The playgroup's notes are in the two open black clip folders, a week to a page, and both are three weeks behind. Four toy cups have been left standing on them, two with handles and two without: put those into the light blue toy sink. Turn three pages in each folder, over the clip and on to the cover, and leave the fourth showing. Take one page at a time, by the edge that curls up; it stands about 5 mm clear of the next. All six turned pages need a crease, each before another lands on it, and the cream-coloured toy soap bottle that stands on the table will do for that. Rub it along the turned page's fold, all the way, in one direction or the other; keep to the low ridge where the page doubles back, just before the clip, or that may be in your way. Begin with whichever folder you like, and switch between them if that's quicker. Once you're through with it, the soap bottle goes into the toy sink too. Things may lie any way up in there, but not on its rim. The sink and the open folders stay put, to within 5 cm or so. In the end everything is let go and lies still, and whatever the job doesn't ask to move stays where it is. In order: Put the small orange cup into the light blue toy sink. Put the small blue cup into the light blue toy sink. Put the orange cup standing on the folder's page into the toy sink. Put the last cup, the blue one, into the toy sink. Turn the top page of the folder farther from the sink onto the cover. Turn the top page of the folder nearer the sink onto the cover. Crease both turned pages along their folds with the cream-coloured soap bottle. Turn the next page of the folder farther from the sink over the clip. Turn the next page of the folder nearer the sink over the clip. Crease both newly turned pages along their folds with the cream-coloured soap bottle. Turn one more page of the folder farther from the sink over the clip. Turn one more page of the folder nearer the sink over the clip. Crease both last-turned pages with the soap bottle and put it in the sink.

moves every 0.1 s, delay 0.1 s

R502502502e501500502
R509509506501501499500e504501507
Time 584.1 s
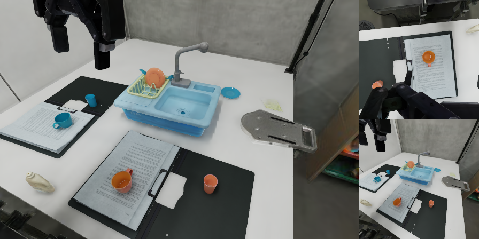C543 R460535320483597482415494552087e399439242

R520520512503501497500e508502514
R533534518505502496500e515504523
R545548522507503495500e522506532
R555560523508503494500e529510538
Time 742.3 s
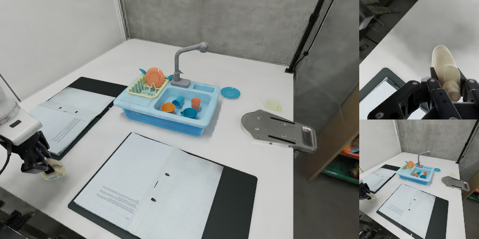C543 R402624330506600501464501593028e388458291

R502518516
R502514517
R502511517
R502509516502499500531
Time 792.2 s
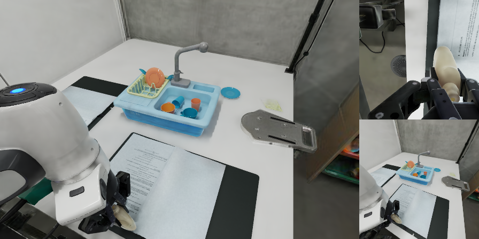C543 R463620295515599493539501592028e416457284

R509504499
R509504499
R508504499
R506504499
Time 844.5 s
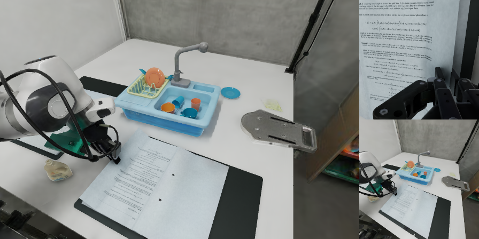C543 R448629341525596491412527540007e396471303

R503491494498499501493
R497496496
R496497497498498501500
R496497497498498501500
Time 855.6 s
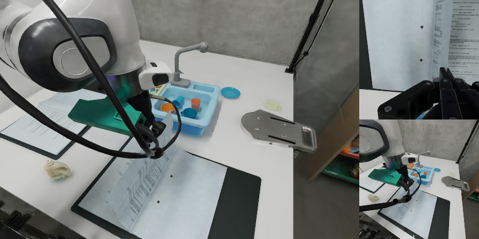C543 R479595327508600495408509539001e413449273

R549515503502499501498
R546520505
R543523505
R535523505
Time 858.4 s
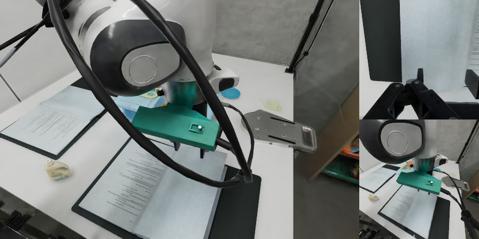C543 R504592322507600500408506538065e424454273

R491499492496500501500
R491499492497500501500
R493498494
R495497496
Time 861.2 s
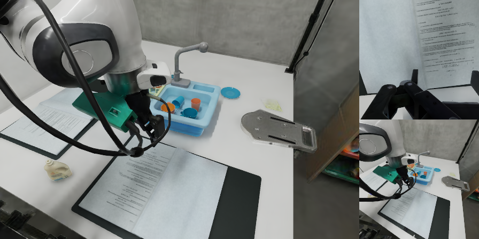C543 R471599338505600498417505556074e411452279

R417517515505520498500e464497508
R417515508505521499500e463497505
R420513501504521499500e463496502
R424511495504521499500e464496499
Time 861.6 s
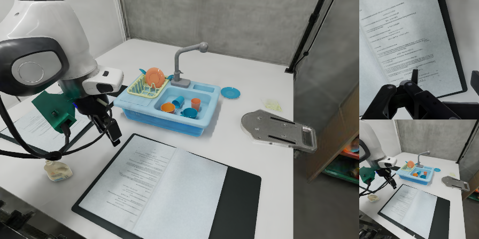C543 R444605343506600500429504570074e401452282

R429509490505521498500e466496496
R435508486505520498500e468495493
R441506482505519498500e470495491
R449503481505517499500e473495490
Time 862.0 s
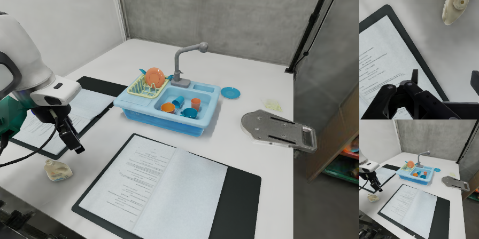C543 R421610341508600501444504583074e390452283

R457501481505516499500e476495489
R466499482505514499500e480495488
R474498484504512499500e485495489
R482497487504510499500e490496490
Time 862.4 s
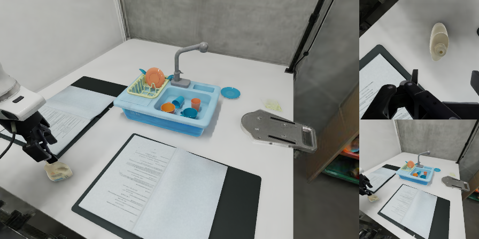C543 R406612336510599502456502590074e382451281

R490496492503507500500e494496492
R497495496503505500500e499496493
R501495499503503500500
R503494501503502500500
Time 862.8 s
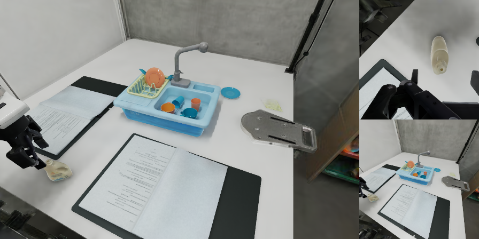C543 R401613333511599503462502592074e379451280

R503495501
R503495501
R503495501
R502495501
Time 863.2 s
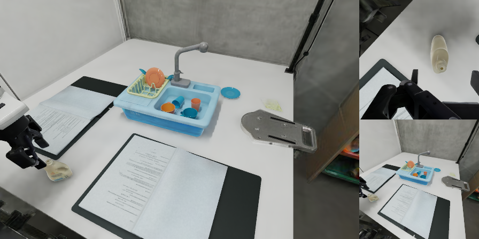C543 R402612333511599504463500593074e379451280

R501496500
R500498500
hold
hold
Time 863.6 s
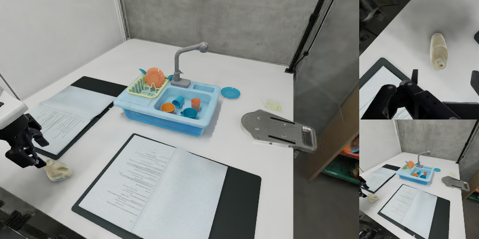C543 R402611333511599505463499593074e380450279

hold
hold
R500511501
R500521501
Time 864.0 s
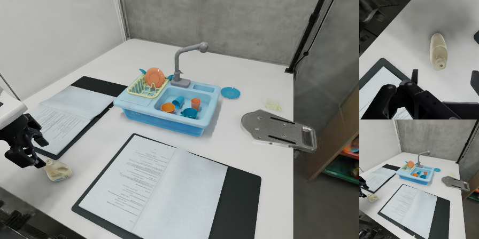C543 R402611333511599505464499593074e380450279

R501531501
R504536500
R506532502
R505530504
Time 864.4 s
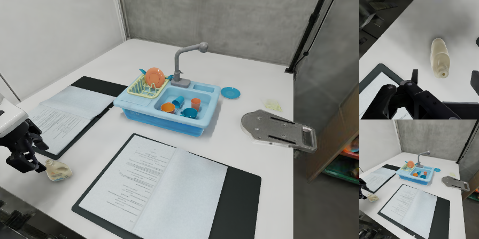C543 R401616332510599506464498593074e381453283

R503527507
R502526507
R502524507
R502523506
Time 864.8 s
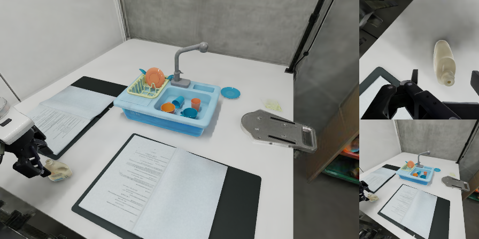C543 R402621332511599506464499593074e382457289

R501522506
R501522505
R501521505
R501520505
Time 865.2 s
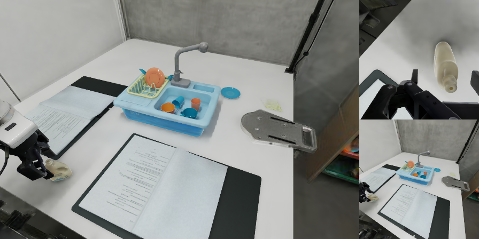C543 R402624332511599506464499593074e382460292

R501517505
R500514505
R500512505499500501460
R499511505499500501460
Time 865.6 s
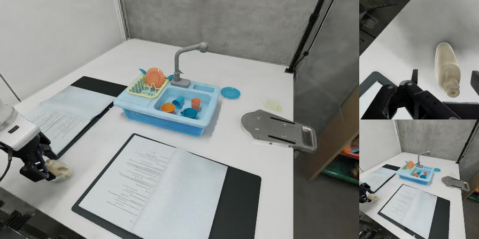C543 R402626332512599506464499593072e382462294

R499510504499500501460
R499510504499500501460
R500510503499500501460
R501508502499500500460
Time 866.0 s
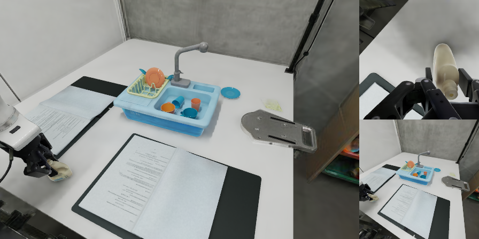C543 R402627333511599505464499593036e383462295

R501505501499499500468
R501504500499499500471
R501504500499499500471
R501504500499500500471
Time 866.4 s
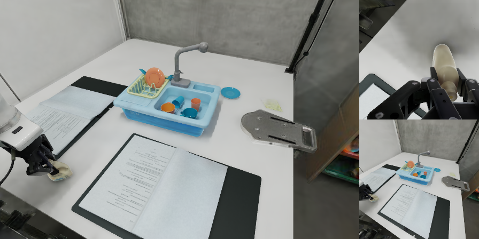C543 R402628333511599505464499593028e383463296

R501504500
R501504500
R501504500
R501504500
R500504499
R500504499
R500504499
R500504499
R500504499
R500504499
R500504499
R500504499
R500504499
R500504499
R500504499
R500504499
R500504499
R500487500
R500470500
R501464514500494499490
R498460527501489499490
R493464531501487500490
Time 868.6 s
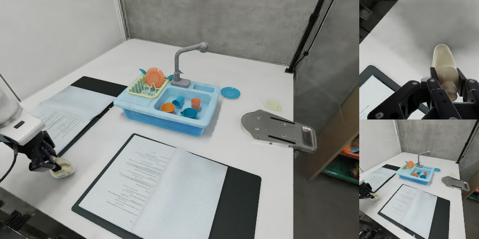C543 R404625336512599506461499592028e382461294

R493474536500485500490
R495483538500483499490
R498489540500483499490
R499493542500482498490
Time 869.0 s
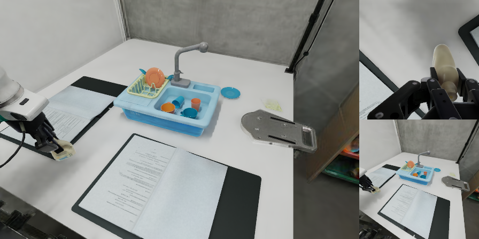C543 R403618348512599510448498585028e380459291

R501498544500482498490
R502500544500482498490
R502502545500482498490
R500502547500482498490
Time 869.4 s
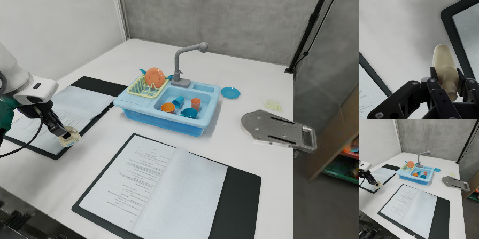C543 R403617361511598514433497574028e382461294

R499502546500482498490
R498502548500482498490
R497502547500481498490
R497501545500482498490
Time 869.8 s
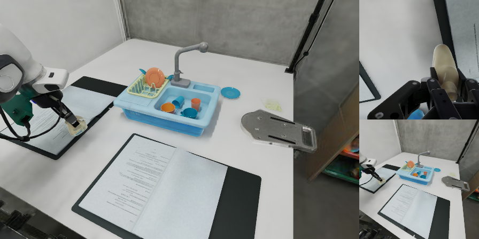C543 R404618375511598518421498561028e384466299

R498501533500487498490
R498500529500489499490
R497500524499490499490
R496499522499490499490
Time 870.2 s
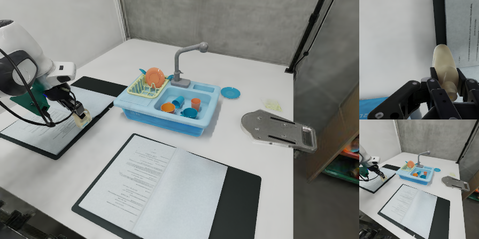C543 R404619386510597521413498550028e387470302

R496498520499492499490
R496497517499493499490
R495497514499494499490
R495497512499494499490
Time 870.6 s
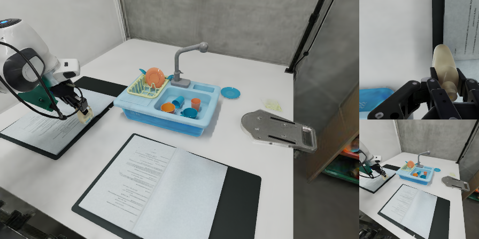C543 R404619392509597522410498544028e388472304

R495497511499494499490
R496497510499495499490
R496497509499495499490
R496496506499497499490
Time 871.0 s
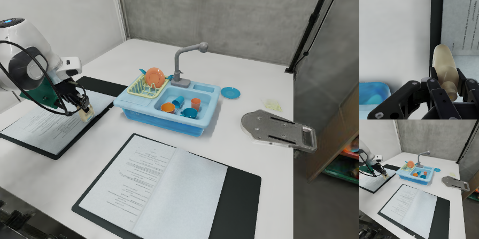C543 R404620395508597522408499540028e389474305

R496496503
R495496501
R495496500
R495495500
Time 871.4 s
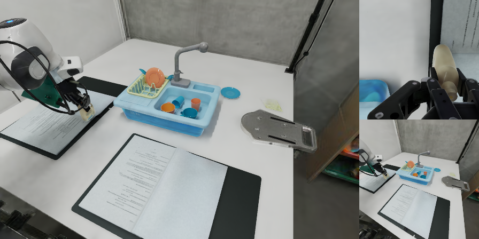C543 R404620396508597523408499539028e389475306

R496495500
R497496500
R498496499
R498496498
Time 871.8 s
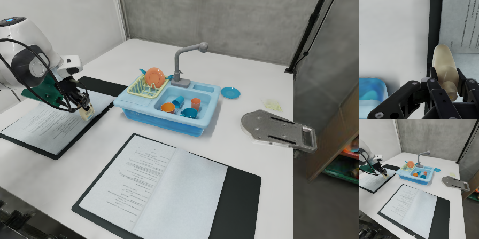C543 R404620397508597522407500537028e389475306

R498497498
R498497498
R499497498
R501498497
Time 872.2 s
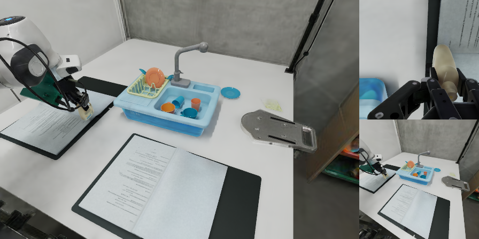C543 R403619397508597522407500537028e389474306

R502499497
R502499497
R502500497
R501500497
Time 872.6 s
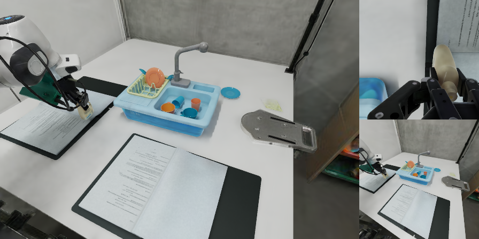C543 R403619397508597522407500538028e389474306

R501500497
hold
hold
hold
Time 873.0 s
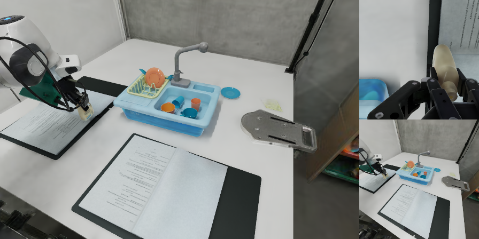C543 R403619396509597521407500538028e389474305

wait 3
R500507501
R500514502
R500516502
R500518503
R500519504
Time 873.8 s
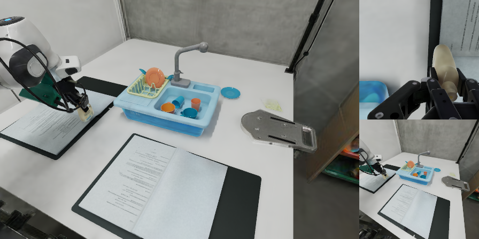C543 R403620395509597521407500538028e389474306

R500518506
R496515508
R492512511
R486510514
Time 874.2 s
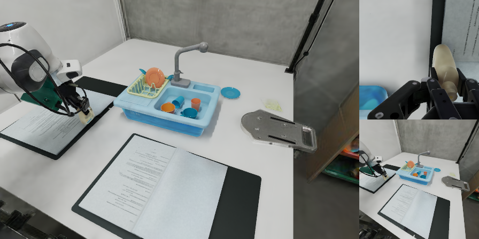C543 R403623394509598520407501538028e388476307

R481509517
R479509519
R479510519
R480510519
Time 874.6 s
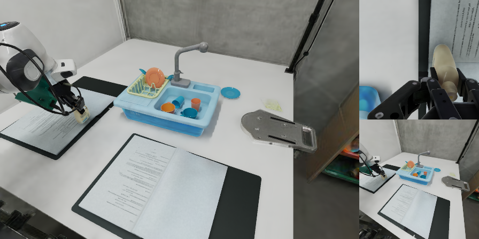C543 R397622396508597521407500537028e386476307

R480511519
R480511518
R480511518
R480511518
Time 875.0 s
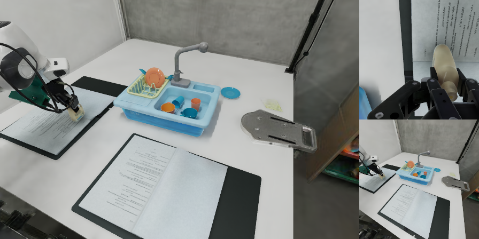C543 R391622399508597522407499537028e382477307

R480511518
R480511518
R480511518
R479511518
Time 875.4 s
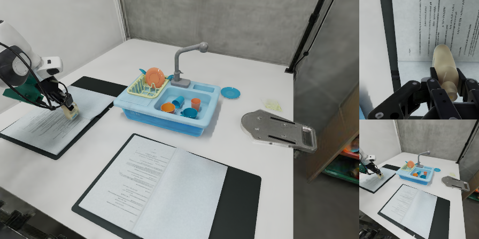C543 R384622401508597522407500537028e379479307

R479511518
R478511518
R478511518
R478511518
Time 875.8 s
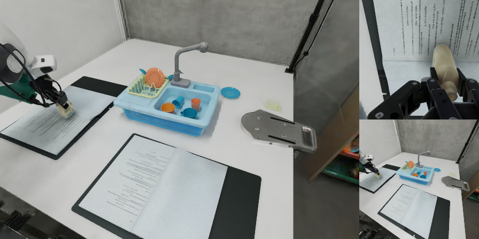C543 R377622404509597522407500537028e375481308

R478511518
R478511518
R478511517
R478512517
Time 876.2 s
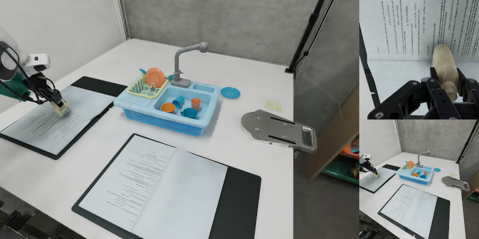C543 R371622407509597522407500537028e371483308

R478512517
R477512518
R477512518
R477512518
